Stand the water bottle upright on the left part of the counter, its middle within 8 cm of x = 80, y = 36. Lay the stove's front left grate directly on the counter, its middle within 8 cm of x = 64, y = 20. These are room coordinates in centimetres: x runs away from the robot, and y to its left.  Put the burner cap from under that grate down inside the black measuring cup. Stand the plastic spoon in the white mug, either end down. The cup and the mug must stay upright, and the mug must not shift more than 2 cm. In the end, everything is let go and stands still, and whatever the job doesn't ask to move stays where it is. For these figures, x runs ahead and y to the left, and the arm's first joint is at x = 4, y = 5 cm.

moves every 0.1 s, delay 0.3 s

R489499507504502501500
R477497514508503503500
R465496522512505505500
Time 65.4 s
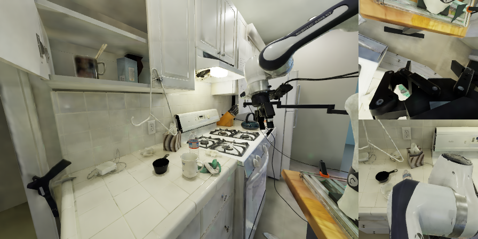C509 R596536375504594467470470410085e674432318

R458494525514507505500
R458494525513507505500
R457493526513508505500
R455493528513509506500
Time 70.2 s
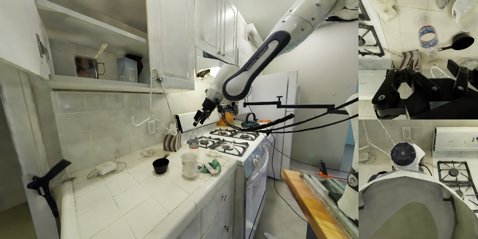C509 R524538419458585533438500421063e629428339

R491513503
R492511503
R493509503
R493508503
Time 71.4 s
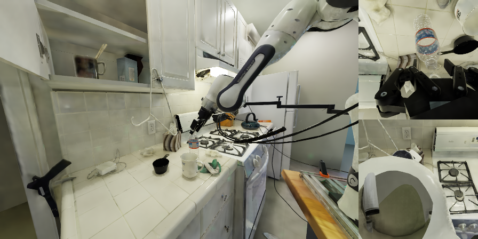C509 R519548421458585532438500421060e620432344

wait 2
R500500500500499500460
R500500500500499500460
R500500500500499500460
R500500500500500500460
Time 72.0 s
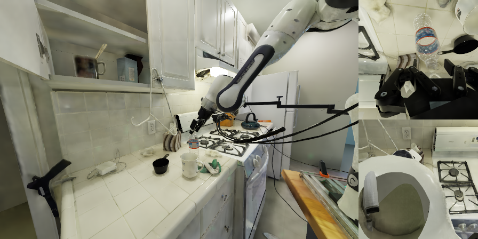C509 R519548421458585532439500421057e619432344

R500500500500500500462
R500500500500500500471
R500500500500500500473
R501501500500500500473
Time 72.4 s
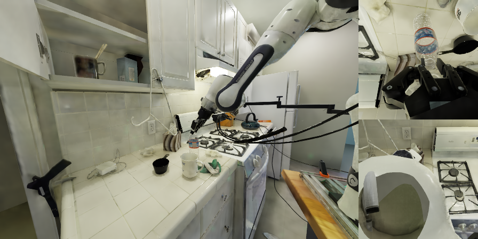C509 R519548421458585532439500421027e619432344

R501500500500500500473
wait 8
R499486499
R499471498
R498450498
R500434495
R499423490
R498420486499499498490
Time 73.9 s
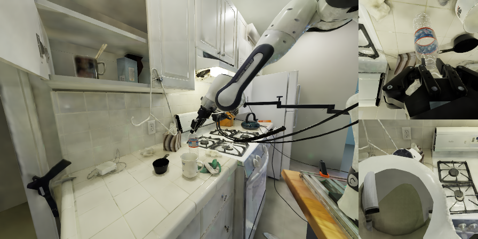C509 R517544422457584533439499421027e622431343

R489427476499497498490
R480436468499495498490
R473457463499494497490
R469474463499493497490
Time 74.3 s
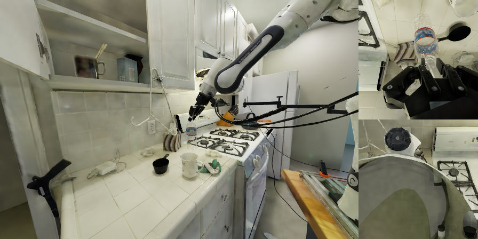C509 R515523420455584532441499419027e629428338

R469487465499494497490
R468495467499494497490
R466499469499494497490
R463501469499494497490
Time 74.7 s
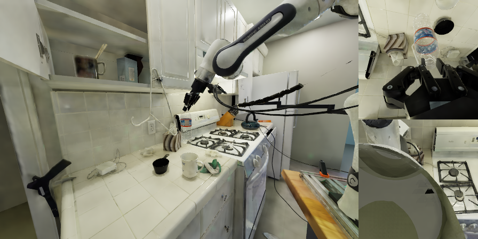C509 R505511409452583528449499414027e632427334

R473501479499496497490
R472501479499496498490
R471500478499496498490
R466499473499495498490
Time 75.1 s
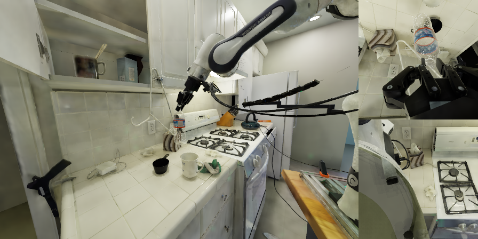C509 R495511399451584524456500410027e628428335

R473499478499496498490
R471500477499496497490
R470500476499496497490
R465500472500495497490
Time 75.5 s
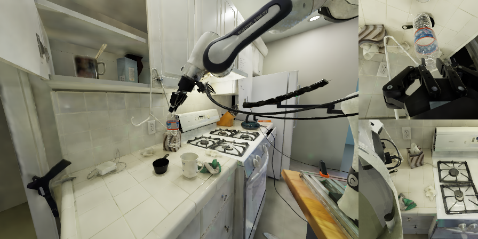C509 R487512391449583521462499408027e624429335

R472499478500496498490
R471500478500496498490
R470500477500496497490
R466499473500495497490
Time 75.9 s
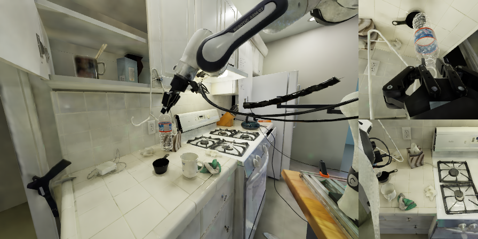C509 R479512383448584517467499405027e619430336

R473499479500496497490
R471499479501496497490
R469500478501496497490
R464500474501495497490
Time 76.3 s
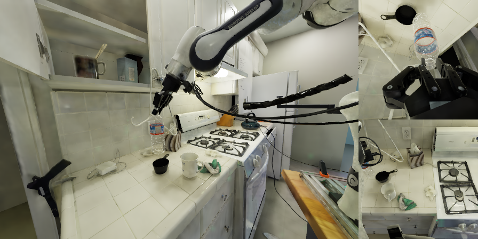C509 R470513375447584514473498404027e614432336

R472499480502496497490
R470500479502496497490
R468500478502496497490
R464499474502496497490
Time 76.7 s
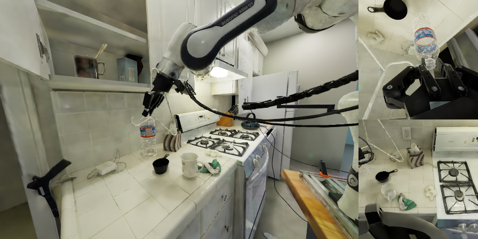C509 R462513368446584510478498402027e608435337

R471499480502497498490
R469501479502497498490
R468502479502497497490
R464503475502496497490
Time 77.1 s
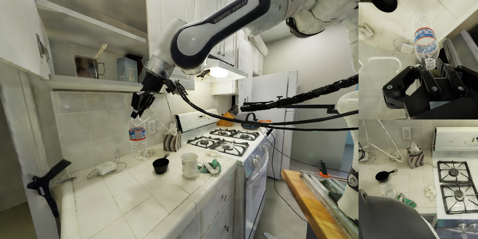C509 R454514360446584507484498401027e602438337

R461508472502496497490
R460512471502496498490
R461516473503497498490
R465524477503498498490
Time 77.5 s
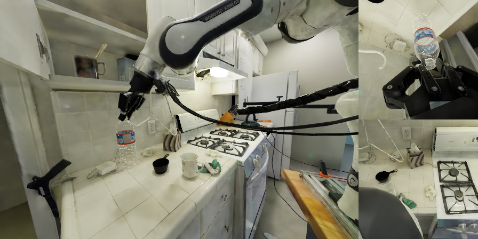C509 R445515352446584504489497401027e596443336

R469530481503499498490
R474531486503500498490
R480535491503501498490
R483537494503502499490
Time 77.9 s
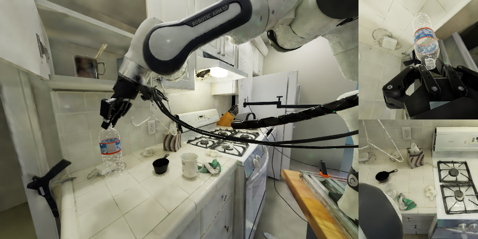C509 R436522344446584501494497400027e588449336

R486534497503502500490
R488531498503502501490
R490525499503502501490
R491520500504502501490
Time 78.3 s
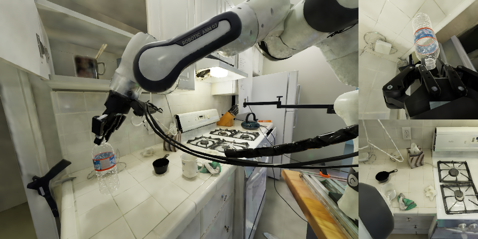C509 R433534341448585500495497400027e582456335

R492515500504502501490
R493511500504502501490
R493506500504502501490
R494504500504503501490
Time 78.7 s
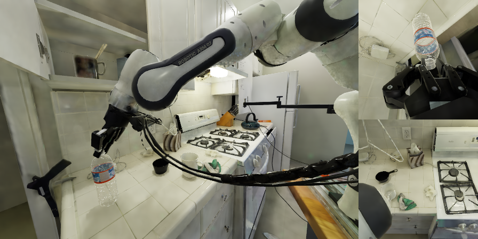C509 R432543341448585500495497400027e579459336

R494504500504503501490
R494505500504502501490
R494506500504502501490
R495506501504502501490
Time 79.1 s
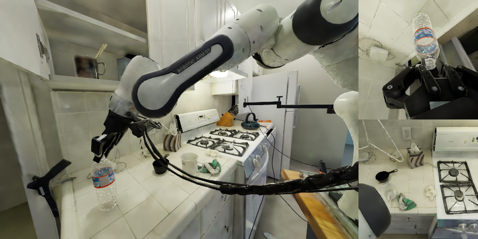C509 R432546340448585500494497400027e578461336

R495503501504502501490
R496501501504502500490
R496501501504502500490
R496501501504502500490
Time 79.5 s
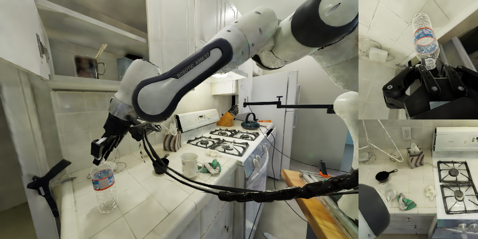C509 R431548340447585500494497400027e577462336

R496501501504502500490
R496501501504502500490
R497501500503502500490
R497501500
hold
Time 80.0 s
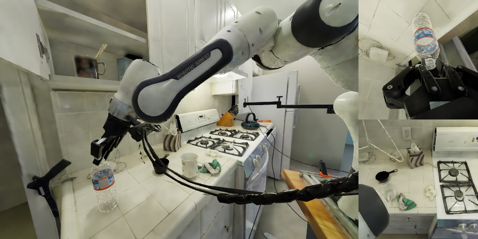C509 R431548340447585502494499400027e577462335

hold
hold
hold
hold
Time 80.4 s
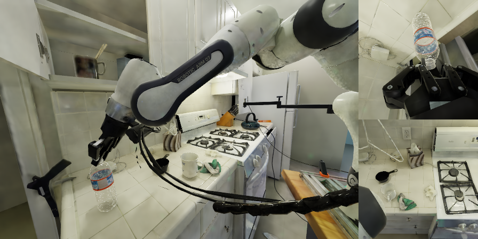C509 R430548340447585504492500400027e576463334

R502500500
R502500500
R502501500
R502500500
R502500500
R502500500
R502501500
R502500500
R502500500
R502501500
R502501500
R502500500
R502500500500499499526
R503499500500500499526
R506495500500499499526
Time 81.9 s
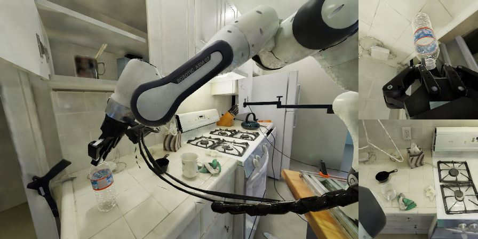C509 R430548340447584504492500400027e576463334

R507488499500499500517
R517472498500499501508
R528458498
R540459505500499499500
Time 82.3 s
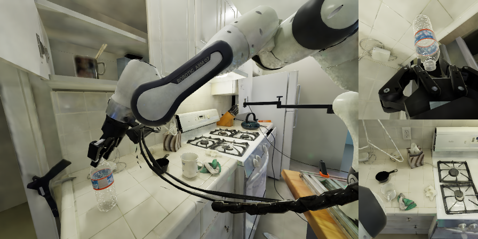C509 R430549341448585505492500400052e577462334

R549465512500500498500
R554475517500500496500
R554487520500500496500
R553495521500500496500
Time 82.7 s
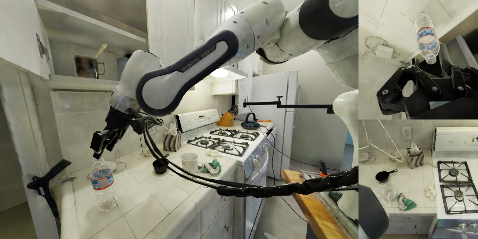C509 R436540344448585506491501400052e582456335

R552499522500500496500
R541499514
R539497515499500498500
R539497516499500498500
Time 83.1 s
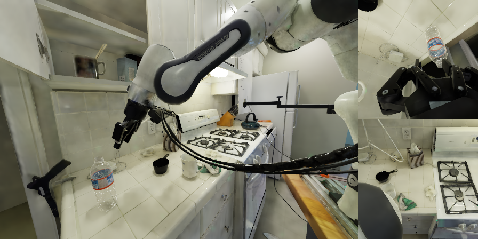C509 R448539353452588508489503401052e589448336

R542497520499501498500
R535495515
R536495517499501499500
R538495518499501499500
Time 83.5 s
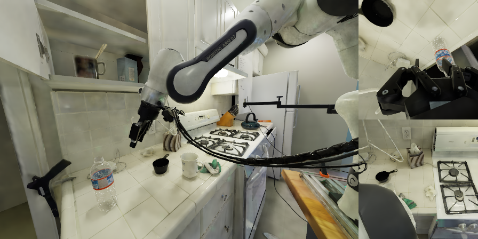C509 R458541360456589510487505401052e595444338

R541496522500501498500
R534495518
R535495519500501499500
R537496519499502499500
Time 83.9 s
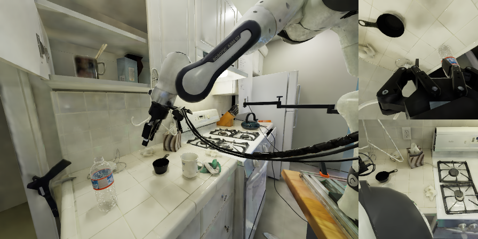C509 R467542367460591511486505401052e599440339

R541497523499502498500
R534496517
R535495518499502499500
R537495519499502498500
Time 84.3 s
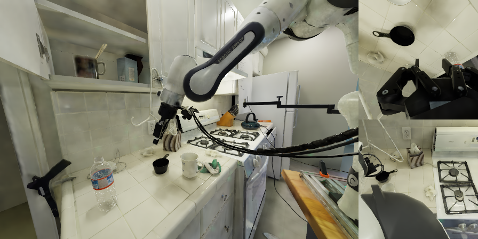C509 R476543375463592512483507402052e604438340

R541496522499503498500
R534495517
R535495518498502499500
R536496519498502499500
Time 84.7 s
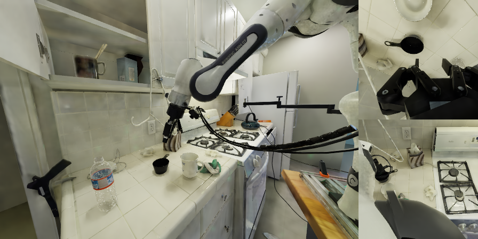C509 R485545382467593514481508402052e607436340

R540497523498503498500
R532496518499503499500
R533496518498503499500
R534496518498503499500
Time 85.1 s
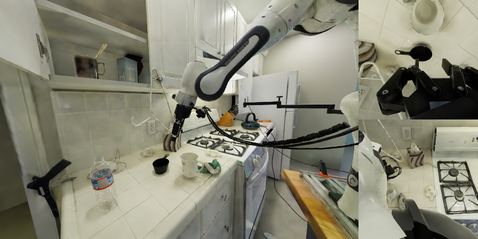C509 R495546390470594514478508403052e611434341

R538496522498503498500
R531495517498502499500
R532495518498503500500
R533496518498503500500
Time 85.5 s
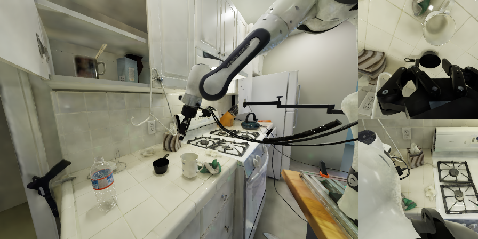C509 R504548398475596515474508404052e614433342

R538497522498504499500
R531496517498503500500
R531495518498504500500
R532496518498504500500
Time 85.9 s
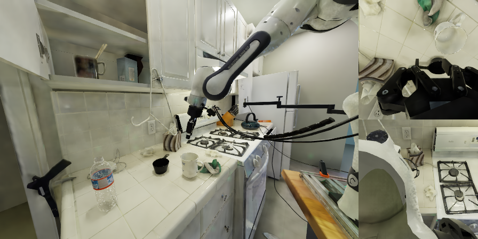C509 R513549405478596515470508405052e617432342

R536497522497504499500
R529496517498503500500
R529496518498504500500
R530496518498504500500
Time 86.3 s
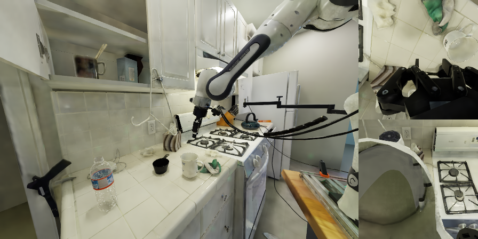C509 R523550413482597515466509406052e619432343

R534497522497505500500
R528496517498503500500
R529496518497504501500
R530497519497504500500
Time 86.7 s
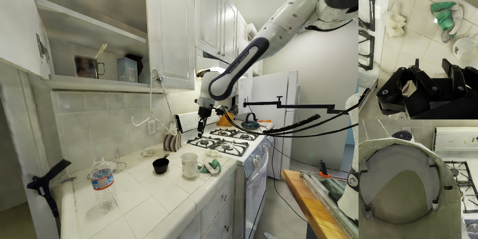C509 R532552420486598515462508408052e620432345

R533497522497505500500
R526496518498504501500
R526497519497504501500
R526498521497504501500
